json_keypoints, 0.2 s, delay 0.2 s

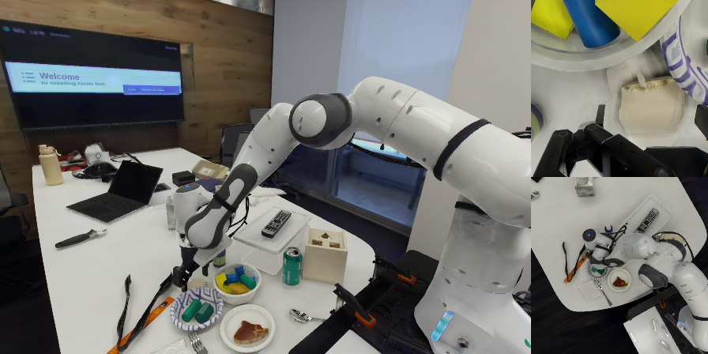R 624 273 20, -1 -1 -100, -31 95 -1, 88. Camera -34 567 641, 71 -63 -33, -66 -75 3
{"arm": {"points": [624.5, 274.7, 139.9, 640.4, 222.4, 20.3, 606.9, 324.5, 19.5]}}

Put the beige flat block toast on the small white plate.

{"arm": {"points": [632.7, 280.2, 126.3, 650.3, 228.9, 6.4, 615.9, 330.9, 6.1]}}
